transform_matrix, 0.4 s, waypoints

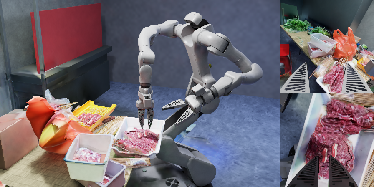R 390 193 87, 1 6 -100, 98 -22 -1, 32. L 354 434 248, 93 -1 -37, 11 -95 30, 116. Camera 970 1686 874, -32 -88 -34, -94 34 0
right matrix: 0.220 0.975 0.006 0.390 0.974 -0.220 0.057 0.193 0.057 -0.007 -0.998 0.087; gripper: 0.032
left matrix: 0.355 0.113 0.928 0.354 0.317 -0.948 -0.006 0.434 0.879 0.296 -0.372 0.248; gripper: 0.116

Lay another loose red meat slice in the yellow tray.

right matrix: 0.228 0.974 0.006 0.389 0.972 -0.228 0.057 0.193 0.057 -0.007 -0.998 0.047; gripper: 0.033
left matrix: 0.354 0.113 0.928 0.354 0.316 -0.949 -0.005 0.434 0.880 0.295 -0.372 0.248
